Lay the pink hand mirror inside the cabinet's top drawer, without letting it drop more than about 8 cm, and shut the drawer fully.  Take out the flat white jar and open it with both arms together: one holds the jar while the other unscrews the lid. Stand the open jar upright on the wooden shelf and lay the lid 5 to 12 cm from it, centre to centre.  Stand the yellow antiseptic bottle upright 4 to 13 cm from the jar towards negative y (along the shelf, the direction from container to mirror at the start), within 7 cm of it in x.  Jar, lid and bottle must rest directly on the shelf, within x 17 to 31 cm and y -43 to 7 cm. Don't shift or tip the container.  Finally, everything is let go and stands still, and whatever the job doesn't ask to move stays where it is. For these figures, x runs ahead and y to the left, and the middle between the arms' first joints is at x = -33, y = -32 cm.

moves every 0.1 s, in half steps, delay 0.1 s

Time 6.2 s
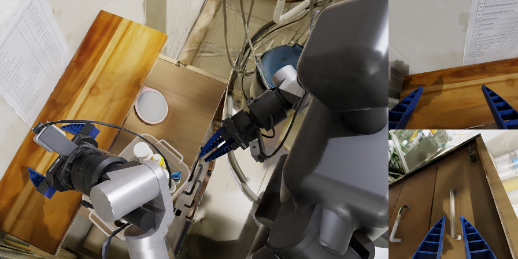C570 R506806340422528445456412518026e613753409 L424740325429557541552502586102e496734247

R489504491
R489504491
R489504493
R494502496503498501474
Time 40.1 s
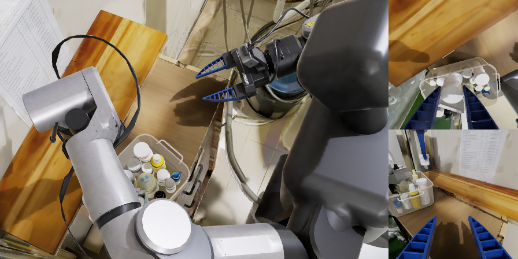C570 R503761370406518470469500595054e630734419 L453744325501600500581499558037e486671272

R460480488 L504504539501538502490
R460484488502498499500 L507506540500536500490
R459488490501500497500 L507508542500536500490
R456490489501500497500 L509512539500536500490
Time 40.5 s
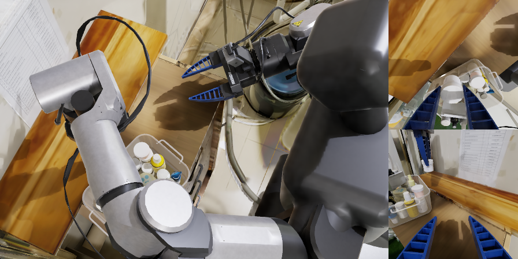C570 R495758369407520470469501595054e618735426 L454744333500600500594500534037e487672279

R456492487 L511512539500538500490
R457494485502500499500 L512514538500538500490
R457498485501502497500 L515514539501536502490e506500532
R459502484 L515518539501536502490e509498533
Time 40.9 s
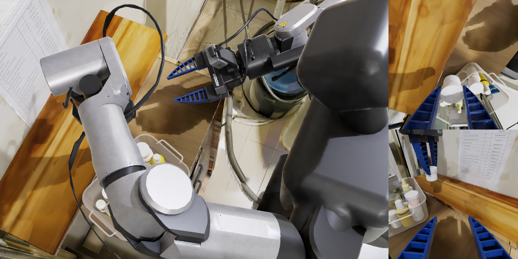C570 R486756367407522471471501596054e605738428 L456747342500600500600500503037e487674286

R459504484 L515518539500538500490
R459510484501500497500e444508497 L517520539500538500490
R457510485e442506498 L519520540500536500490
R475504487 L510512524500522500490
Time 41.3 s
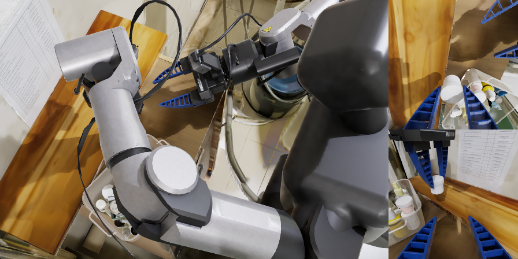C570 R477758364407523472471501596054e595741427 L460751350500600500597500476037e488675292

R492502494 L507510523502518499490
L507512523502522499490
L513514527500522500490
L505508515501512502490e507496515
